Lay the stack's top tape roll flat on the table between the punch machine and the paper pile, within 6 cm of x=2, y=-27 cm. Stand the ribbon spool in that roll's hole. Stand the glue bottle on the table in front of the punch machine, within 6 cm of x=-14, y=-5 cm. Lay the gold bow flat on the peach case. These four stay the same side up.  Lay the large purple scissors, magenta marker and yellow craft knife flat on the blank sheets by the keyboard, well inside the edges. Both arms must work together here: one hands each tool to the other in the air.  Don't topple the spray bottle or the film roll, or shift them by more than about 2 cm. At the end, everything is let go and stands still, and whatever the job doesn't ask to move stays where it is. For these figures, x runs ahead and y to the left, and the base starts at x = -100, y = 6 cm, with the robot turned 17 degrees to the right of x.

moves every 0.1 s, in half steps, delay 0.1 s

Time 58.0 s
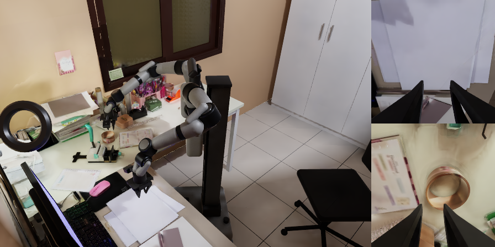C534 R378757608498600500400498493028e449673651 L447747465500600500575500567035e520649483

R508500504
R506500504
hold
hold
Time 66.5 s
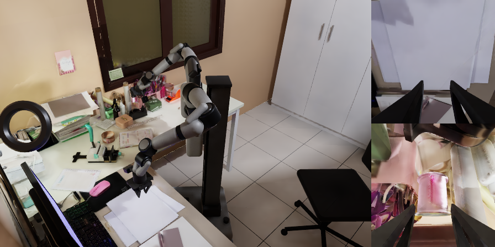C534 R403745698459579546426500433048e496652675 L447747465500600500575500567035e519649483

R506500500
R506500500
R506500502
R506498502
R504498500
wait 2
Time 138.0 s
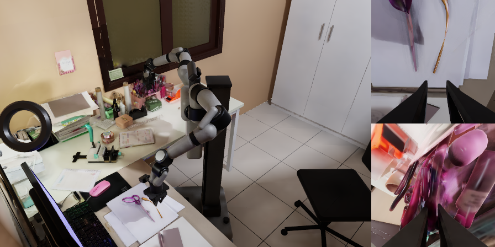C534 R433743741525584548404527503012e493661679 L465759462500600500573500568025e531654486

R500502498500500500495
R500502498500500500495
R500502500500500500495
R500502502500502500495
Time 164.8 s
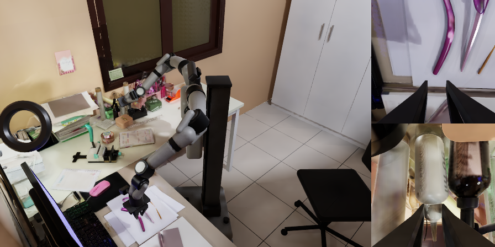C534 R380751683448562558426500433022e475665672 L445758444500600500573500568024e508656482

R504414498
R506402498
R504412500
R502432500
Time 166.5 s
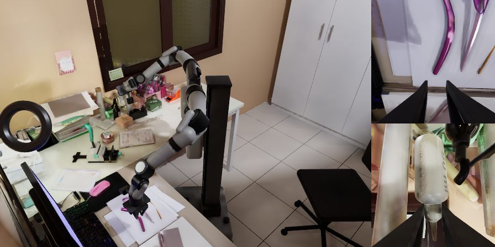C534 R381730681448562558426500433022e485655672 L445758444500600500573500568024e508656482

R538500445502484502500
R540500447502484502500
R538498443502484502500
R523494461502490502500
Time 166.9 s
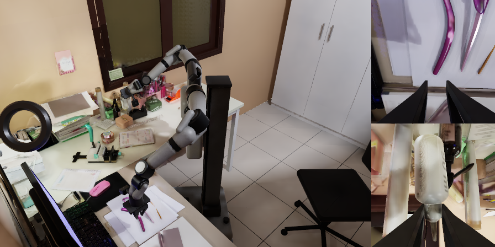C534 R388730672443563553432501427022e490654673 L445758444500600500573500568024e508656482

R518496457500486502500
R520500447500482502500
R525504429500476502500
R514504448500482502500
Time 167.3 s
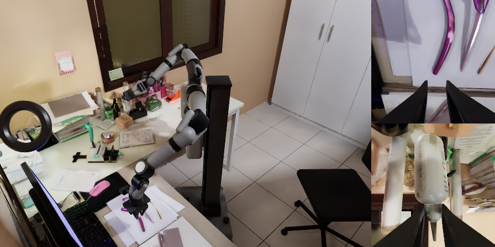C534 R394730660437562546441501419022e494652673 L445758444500600500573500568024e508656482

R502500450500480502500
R498504438502476502500
R499506424500470502500
R495512420500468500500
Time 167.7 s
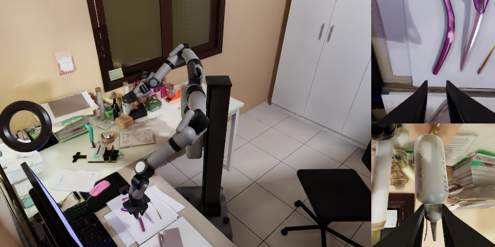C534 R395729650431561538452500412022e495652673 L445758444500600500573500568024e508656482

R489510420500468500500
R489510424500470500500
R493514420500468498500
R495512418500468498500
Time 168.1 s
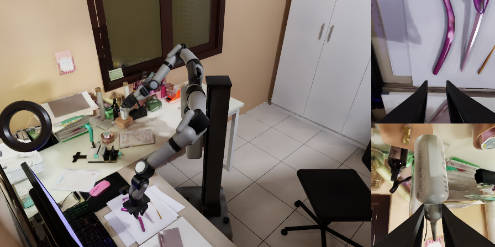C534 R394731636425561524470500405022e491652671 L445758444500600500573500568024e508656482

R495510420500470500500
R501512420500470500500
R507516416500468500500
R509516416500468500500
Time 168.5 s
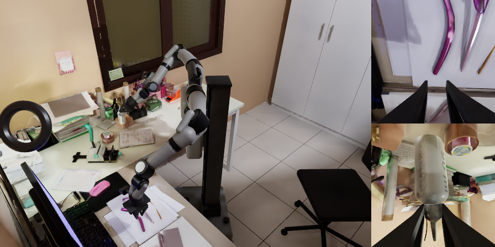C534 R393731622421561510488500401022e487652670 L445758444500600500573500568024e508656482

R515518419500470498500
R521520419500470498500
R525520415500468498500
R520518443500478498500
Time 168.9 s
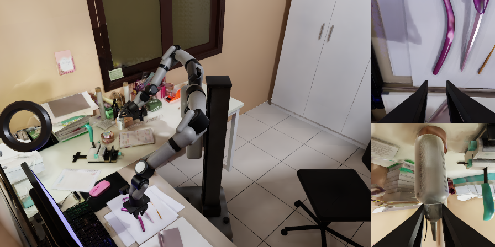C534 R395732607420560495506501400022e482653668 L445758444500600500573500568024e508656482

R524518445500480498500
R528520437500476498500
R537524417500472498500
R528520439500480498500
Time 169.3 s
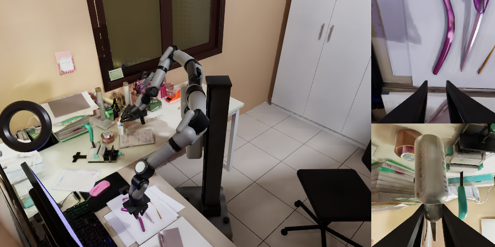C534 R399734596422560485520501402022e478653666 L445758444500600500573500568024e508656482

R530520443500480498500
R532520437500476498500
R541522423500472498500
R532518441498478498500
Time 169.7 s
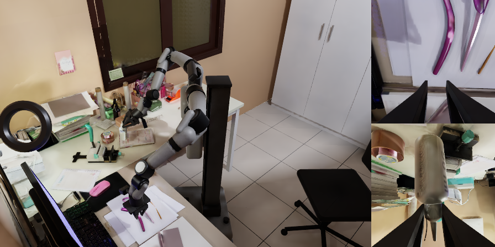C534 R403736585424560475533501406022e473654663 L445758444500600500573500568024e508656482

R532522443500480498500
R534524437500478498500
R541528423500472498500
R528522449500480498500e471506473
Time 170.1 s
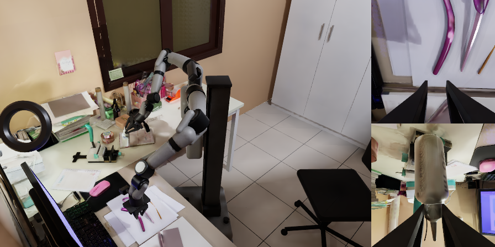C534 R409739574429561464545501411022e468656660 L445758444500600500573500568024e508656482

R521542461500486498500e465518473
R515562471500490500500
R511546474498492500500
R512544488
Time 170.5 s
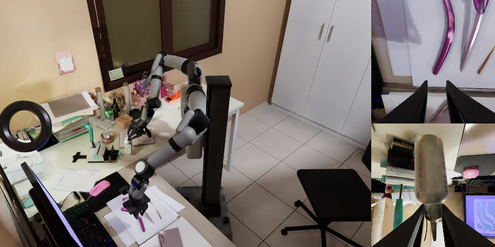C534 R414746566433561458554500416022e462659656 L445758444500600500573500568024e508656482

R498540498
R496536498
R504534496
R502518496
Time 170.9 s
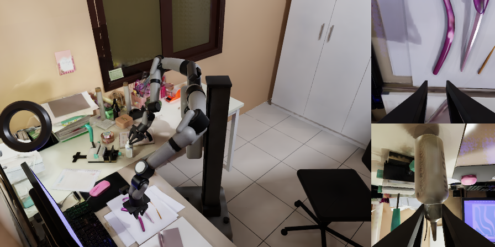C534 R414752566434562457554500416022e459664654 L445758444500600500573500568024e508656482

R500510496
R500506498500498500524
R500506498500498500524
R500506498500498500517
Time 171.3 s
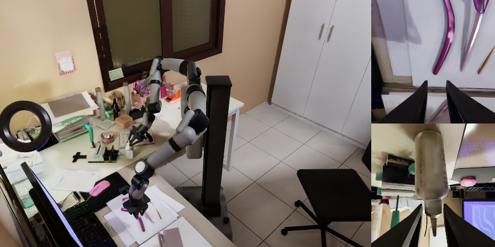C534 R414753565434562457554500416035e458665654 L445758444500600500573500568024e508656482

R500508500
R502506498
R502504498
R502506498
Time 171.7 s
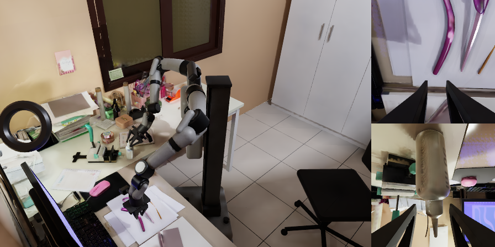C534 R414753565434561457555501416044e458665654 L445758444500600500573500568024e508656482

R508490504
R514472509
R517440519
R515416531
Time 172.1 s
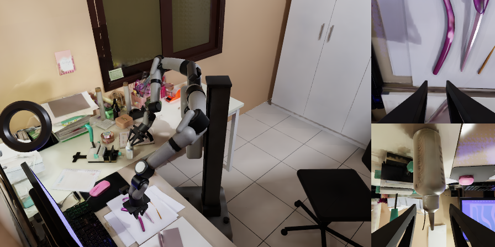C534 R416750566435561456556500417044e461662655 L445758444500600500573500568024e508656482

R509404538
R505404538
R499422528
R499442520
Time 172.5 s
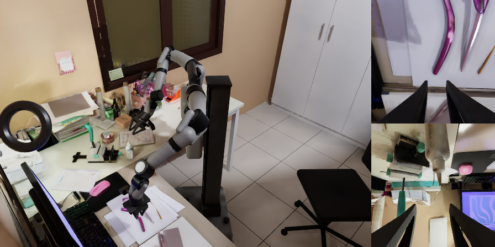C534 R418734572435562457556500417044e474651661 L445758444500600500573500568024e508656482

R502472510
R504490504
R504498498
R504498498
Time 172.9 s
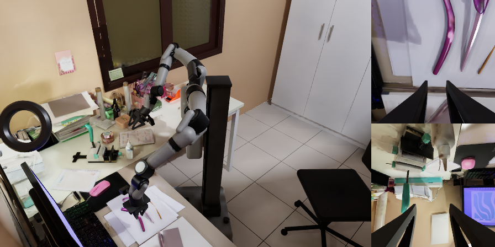C534 R418729574434562457555501416044e480648662 L445758444500600500573500568024e508656482

R504498498
R504498498
hold
hold
hold
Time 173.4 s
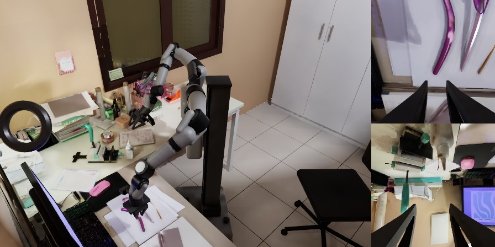C534 R418728574434562457555500416044e480647662 L445758444500600500573500568024e508656482

hold
hold
hold
hold
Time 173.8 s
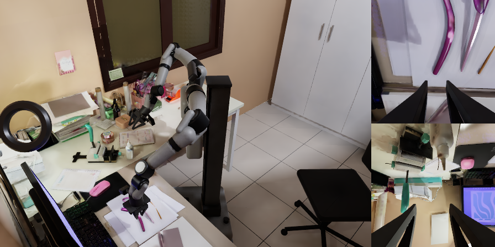C534 R418728574434562457555500416044e480647662 L445758444500600500573500568024e508656482

hold
hold
hold
hold
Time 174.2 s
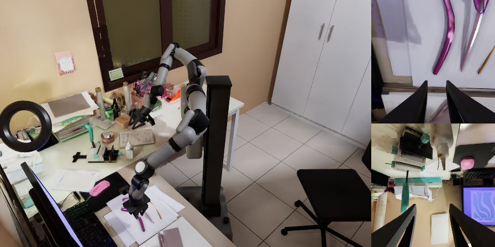C534 R418728574434562457555500416044e480647662 L445758444500600500573500568024e508656482

hold
hold
hold
hold
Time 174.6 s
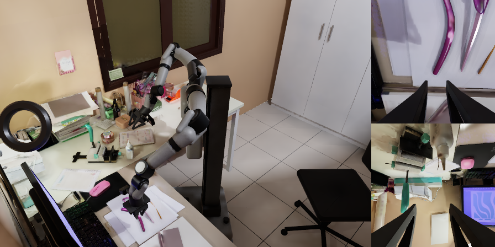C534 R418728574434562457555500416044e480647662 L445758444500600500573500568024e508656482

done
